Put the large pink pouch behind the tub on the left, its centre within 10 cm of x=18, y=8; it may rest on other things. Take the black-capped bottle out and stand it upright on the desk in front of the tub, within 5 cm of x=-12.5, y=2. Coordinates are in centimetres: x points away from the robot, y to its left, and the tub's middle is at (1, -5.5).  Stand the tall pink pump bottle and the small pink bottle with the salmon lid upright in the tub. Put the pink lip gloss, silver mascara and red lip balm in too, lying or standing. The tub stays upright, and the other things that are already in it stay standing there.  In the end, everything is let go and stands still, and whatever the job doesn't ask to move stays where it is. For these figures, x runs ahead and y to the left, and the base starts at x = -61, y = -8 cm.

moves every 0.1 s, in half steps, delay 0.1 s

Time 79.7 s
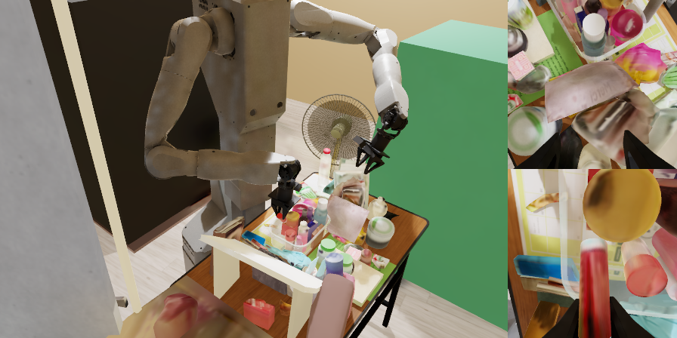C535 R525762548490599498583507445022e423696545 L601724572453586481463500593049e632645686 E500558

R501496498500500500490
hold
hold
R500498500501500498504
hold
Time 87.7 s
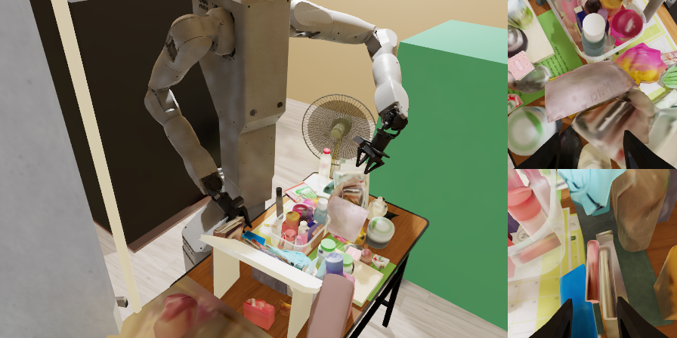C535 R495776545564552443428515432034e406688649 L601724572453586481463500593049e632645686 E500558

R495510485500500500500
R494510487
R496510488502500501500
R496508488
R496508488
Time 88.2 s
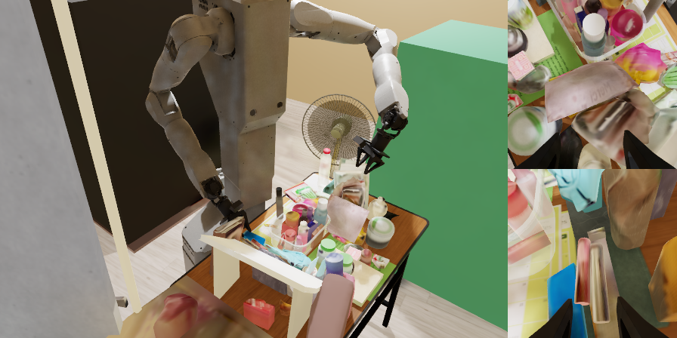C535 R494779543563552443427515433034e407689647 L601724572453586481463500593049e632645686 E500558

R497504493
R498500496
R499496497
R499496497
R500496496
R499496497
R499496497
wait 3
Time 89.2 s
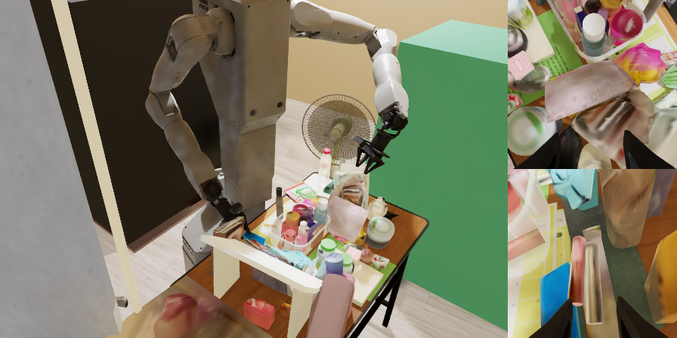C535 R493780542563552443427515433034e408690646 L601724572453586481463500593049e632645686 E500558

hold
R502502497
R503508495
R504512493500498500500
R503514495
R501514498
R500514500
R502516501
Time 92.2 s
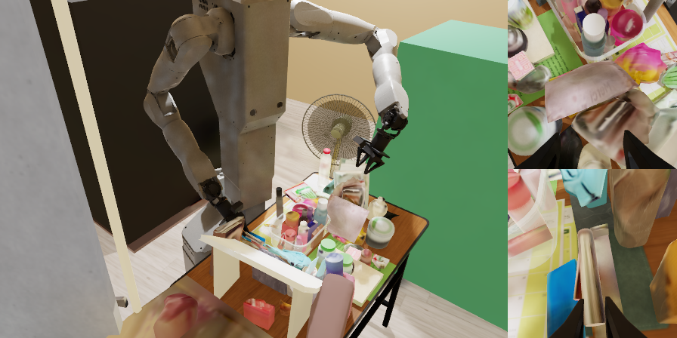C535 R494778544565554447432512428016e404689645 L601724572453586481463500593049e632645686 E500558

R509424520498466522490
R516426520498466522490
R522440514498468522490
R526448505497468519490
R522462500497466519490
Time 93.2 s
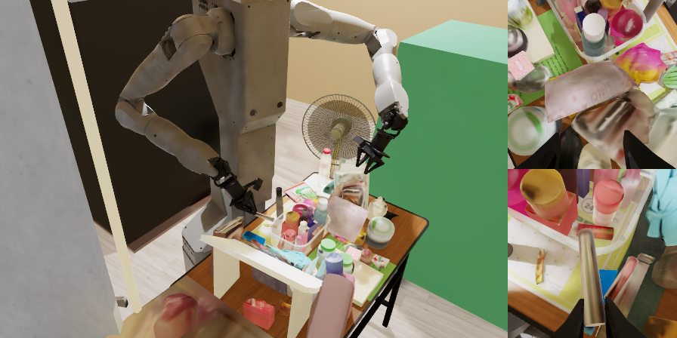C535 R503759551560579485483495402016e383687617 L601724572453586481463500593049e632645686 E500558

R527478480494466517490
R530478476494464517490
R530478472494464517490
R530478472494464517490
R530480472493464519490
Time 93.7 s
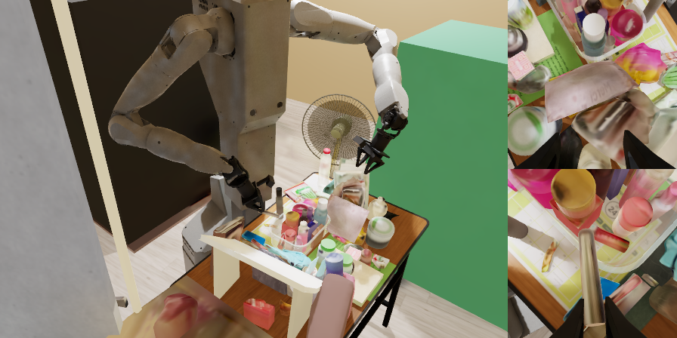C535 R509755551550587501514493401016e383690591 L601724572453586481463500593049e632645686 E500558

R529482473494462520490e542510391
R527484472493460522490e548508393
R529482469493460522490e553506392
R530482472493458522490e558502392
R528482471493456522490e562500393
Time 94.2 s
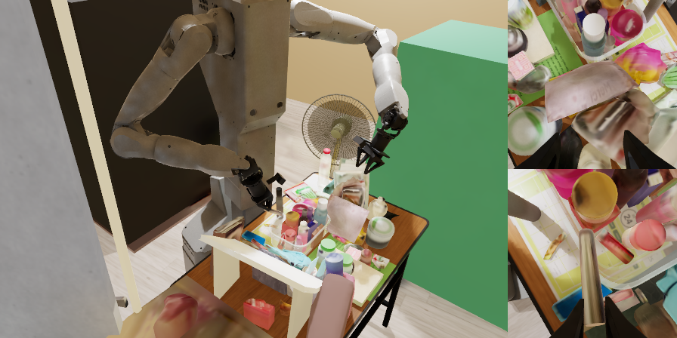C535 R514753550535593512541496409016e391692570 L601724572453586481463500593049e632645686 E500558

R532482468490454520490e566498402
R538480467487452516490e569498409
R538480467484450514490e565496418
R537480469484450511490e561496428
R530482472485454509490e555492438
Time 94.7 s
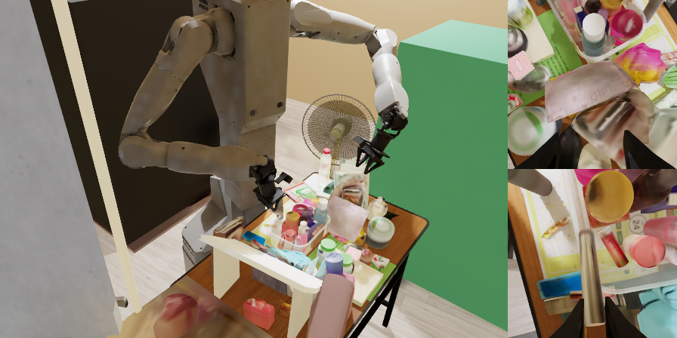C535 R518752547517597515569499428016e402692554 L601724572453586481463500593049e632645686 E500558

R528484475486458507490
R522492481487462506490
R517498485488464507490
R512504489492480505490
R511508490497494501490
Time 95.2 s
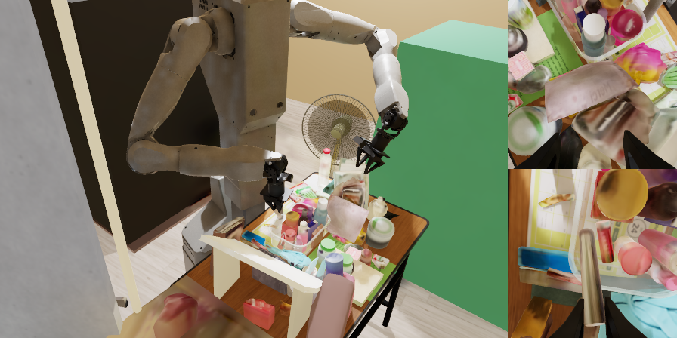C535 R522751545505599509589499455016e411691543 L601724572453586481463500593049e632645686 E500558

R507510493
R502514497e504492491
R504512498e505492489
R502512497500496500490
R505504489
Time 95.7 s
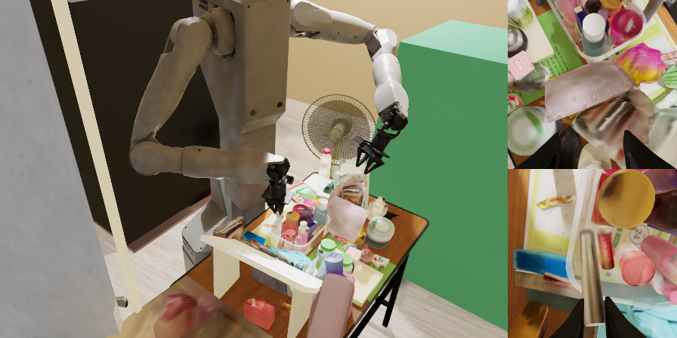C535 R523755545504599509590500457016e413691542 L601724572453586481463500593049e632645686 E500558

R503500492
R502496497
R502496497
R502498497
R502498497
R501496498
R501496498
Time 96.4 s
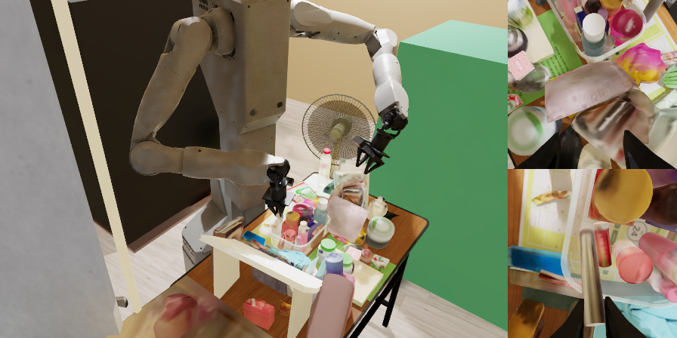C535 R523756544505600509591499458016e413691541 L601724572453586481463500593049e632645686 E500558

hold
R502504501
R502510501
R502514501
R501514503
R503514507
R503516507
R501510506
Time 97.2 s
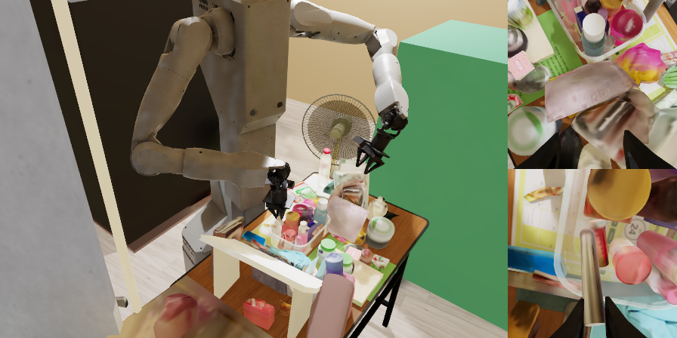C535 R524759543505600508590499457016e414691542 L601724572453586481463500593049e632645686 E500558

R498510506
R497514505
R497518505
R497518505
R498516506
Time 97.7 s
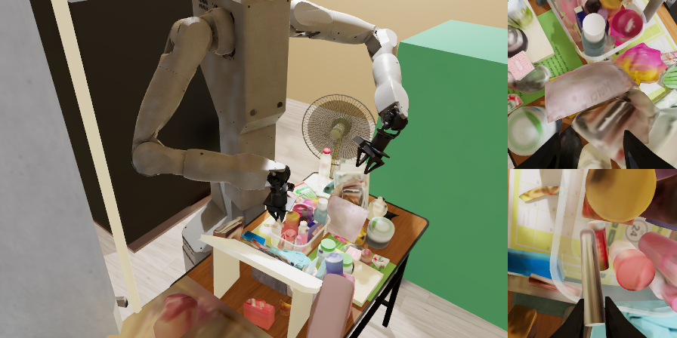C535 R524762543505600508590499457016e414692542 L601724572453586481463500593049e632645686 E500558

R500516504
R498516506
R498512506
R498512506
R498514506
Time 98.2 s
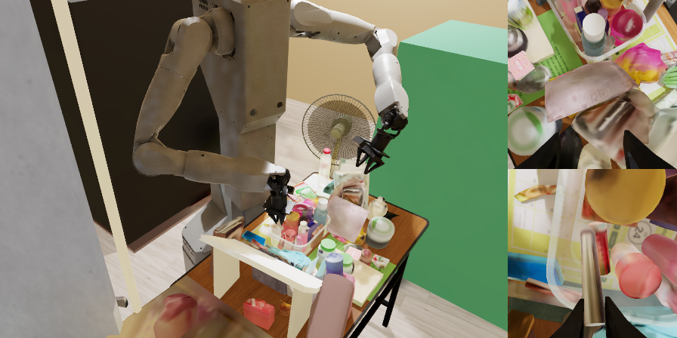C535 R524765543505600508590499457016e415692543 L601724572453586481463500593049e632645686 E500558

R498516506
R497516508
R498516506
R498516506
R497516505
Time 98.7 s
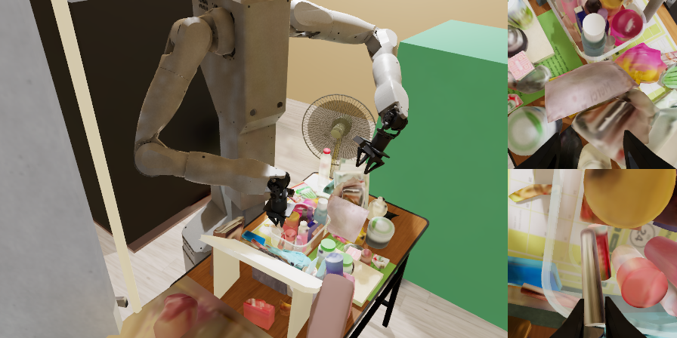C535 R524768543505600508590499457016e415693544 L601724572453586481463500593049e632645686 E500558

R498516506
R498514506
R498514506
R497518505
R497516505
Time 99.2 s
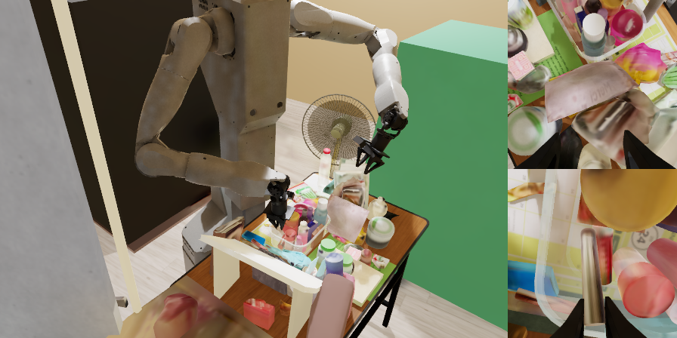C535 R525771542505600508590498457016e416694545 L601724572453586481463500593049e632645686 E500558

R498508506
R498502506
R498500506
R498500506
R498502506
R500500504
hold
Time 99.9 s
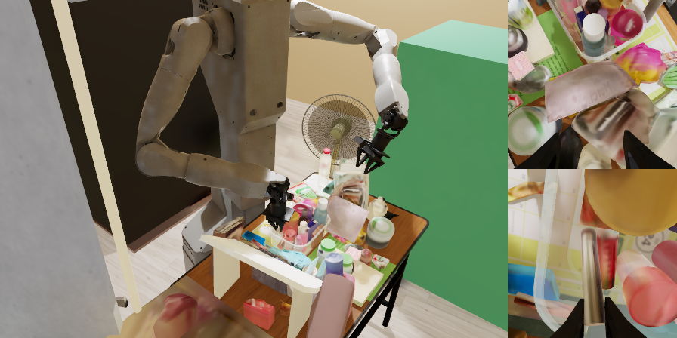C535 R524773543505600508590499457016e416694546 L601724572453586481463500593049e632645686 E500558

hold
hold
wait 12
R500498500500500500514
R500498500500500500507
R500498500500500500505
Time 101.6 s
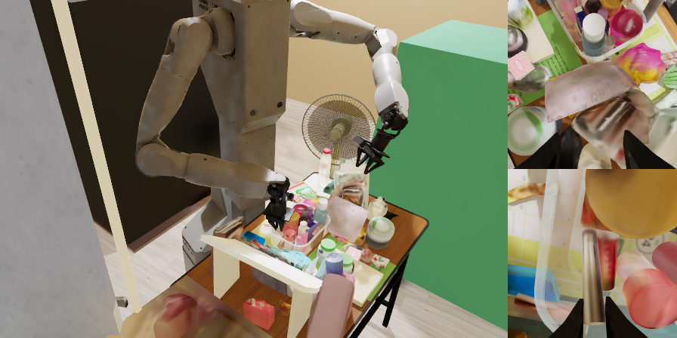C535 R524773543505600508590499457020e416694546 L601724572453586481463500593049e632645686 E500558

hold
hold
hold
hold
R499476502
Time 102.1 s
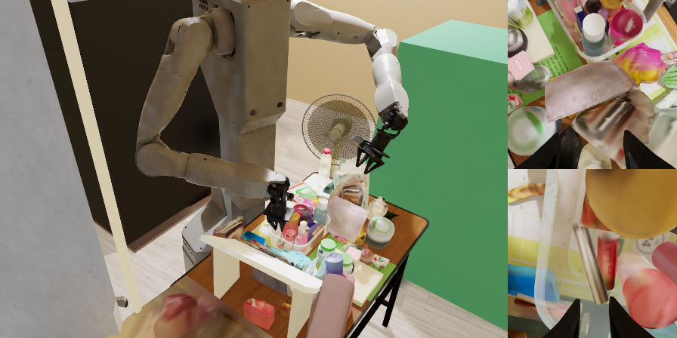C535 R524773543505600508590499457022e416694546 L601724572453586481463500593049e632645686 E500558

R497454501
R493446503500506496500
R487450501501512491500
R478468498503522485500
R473486509506528483500
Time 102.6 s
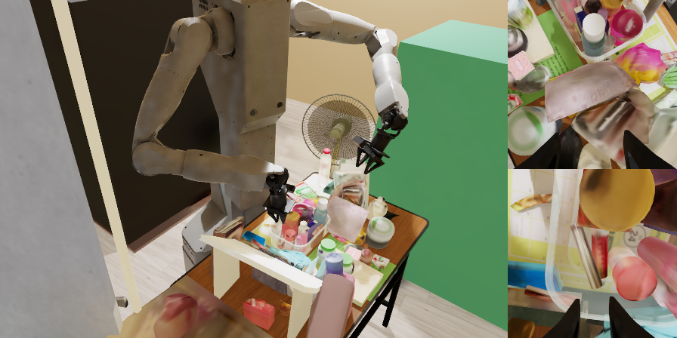C535 R525763543511599508588494452022e412693546 L601724572453586481463500593049e632645686 E500558

R468496520509530482500
R469496523509530479500
R468496520507530478500
R464498522507530481500
R465500525509530482500
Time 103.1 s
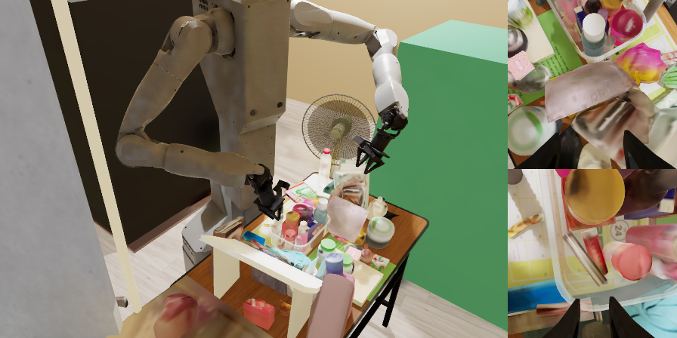C535 R521761545533594506569480430022e397691557 L601724572453586481463500593049e632645686 E500558

R467498526510530480500
R471498522509526482500
R475500520508520488500e465492561
R477500521507520485500e468494565
R480496516506526480500
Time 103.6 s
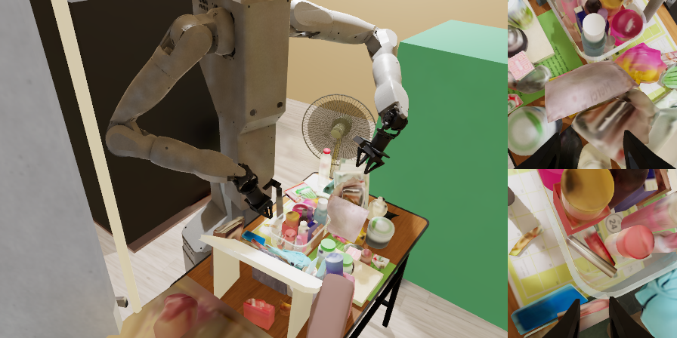C535 R514760546548588501548475416022e385688572 L601724572453586481463500593049e632645686 E500558

R478498524510530478500
R475502527511532479500
R479504525510532478500
R481504521510530478500
R483504520510530478500
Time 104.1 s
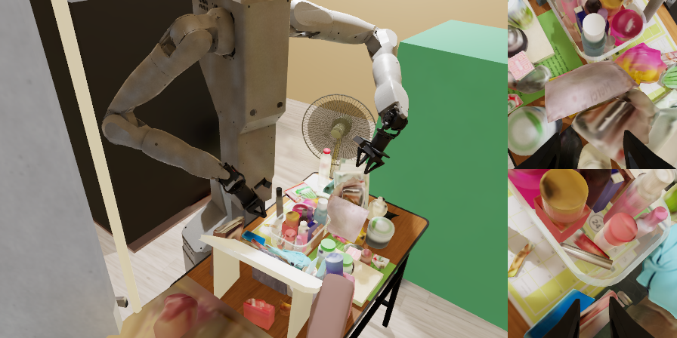C535 R510759548563577490518472406022e379686590 L601724572453586481463500593049e632645686 E500558

R486506515510530478500
R488508511510532478500
R487516509511534486500e518502590
R484520506514536493500e529506588
R492522502518538495500
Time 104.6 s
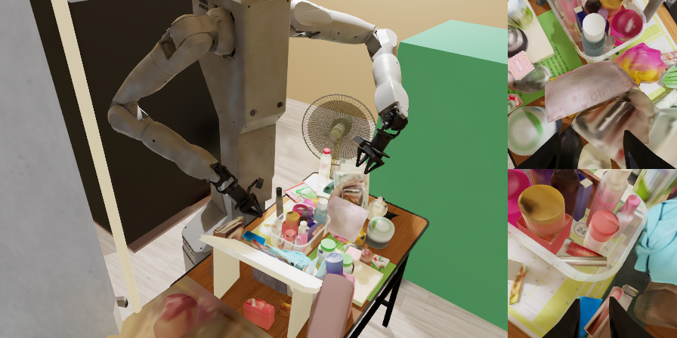C535 R507760548571566475487477403022e380686610 L601724572453586481463500593049e632645686 E500558

R494524498517538496500
R499528490517538496500
R503530488515536495500
R504536486515536495504
R507538485517538496500
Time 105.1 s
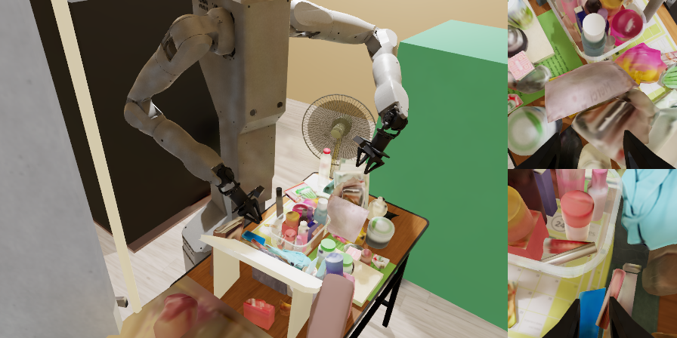C535 R506767546563567462456491410023e391690627 L601724572453586481463500593049e632645686 E500558

R509536482517538496500
R511534483516538494500
R515528474513532494500
R516526472512524496500
R518518476509518497500
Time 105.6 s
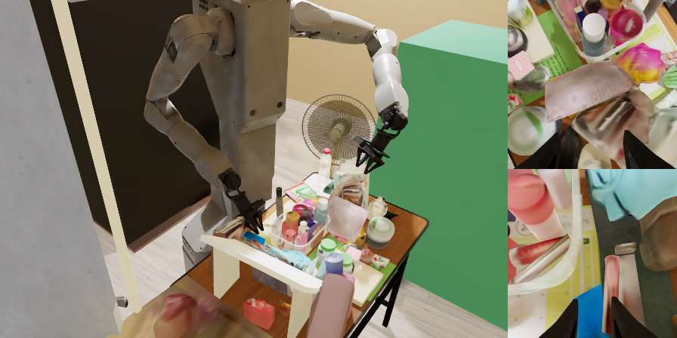C535 R507776542553571454432503427025e407694637 L601724572453586481463500593049e632645686 E500558

R513510475506508499500
R511508479
R507504478
R507502481502500501500
R506504483
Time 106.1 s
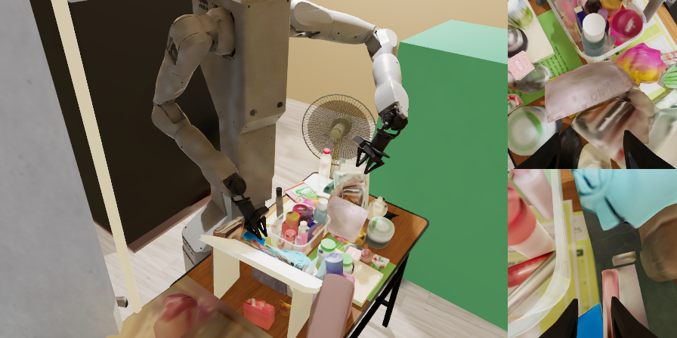C535 R510779538550573453427506431025e414698636 L601724572453586481463500593049e632645686 E500558

R506504483503498499500
R506504483
R501502487
R500500493
hold
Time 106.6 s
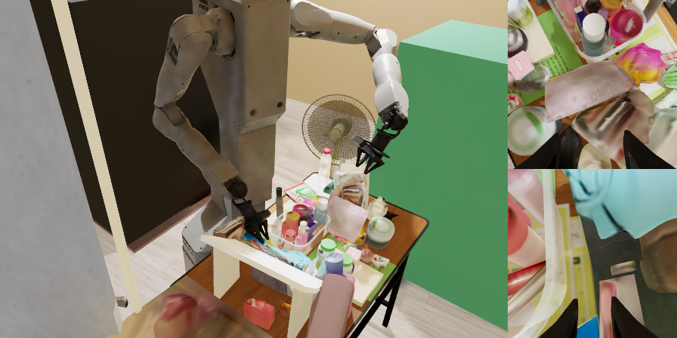C535 R512780535551573455428507431025e416700633 L601724572453586481463500593049e632645686 E500558

hold
hold
hold
R499498497
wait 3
R499508494499498502500
R498518489498498503500
R498516489
R502510489
R504510493
